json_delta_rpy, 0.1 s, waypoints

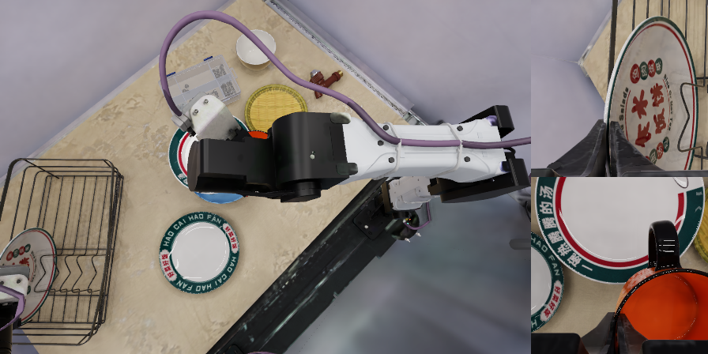R 278 -60 263, 60 4 -80, 10 -99 2, 4. L 438 406 219, 89 -20 -40, -44 -56 -70, 4. Camera 139 -1 767, 18 -16 -97, -69 -72 -1

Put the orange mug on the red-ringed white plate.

{"right": {"position": {"x": 51.8, "y": 28.2, "z": 11.2}, "rotation": {"roll": 2.7, "pitch": -0.9, "yaw": 5.8}, "grip": 0.00}, "left": {"position": {"x": 4.9, "y": 4.6, "z": 1.8}, "rotation": {"roll": -1.8, "pitch": -0.4, "yaw": -1.0}, "grip": 0.00}}
